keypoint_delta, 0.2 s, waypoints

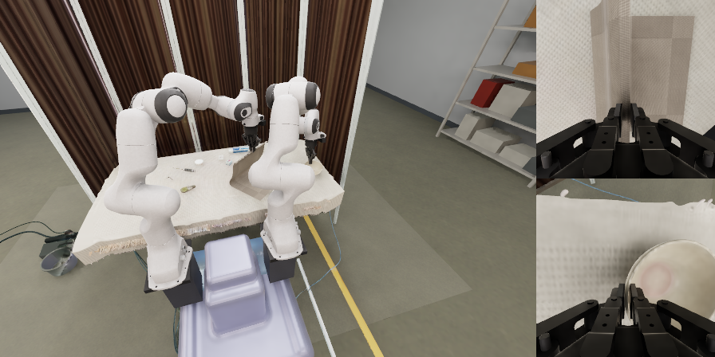R 266 815 1205, 4 98 -19, 25 -19 -95, 5. L -101 659 1108, 1 100 -1, 81 -1 -58, 10. Camera 874, -1 62 78, 100 1 0

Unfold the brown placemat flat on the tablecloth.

R500500500502500496499502505 L410555475494500515503500483
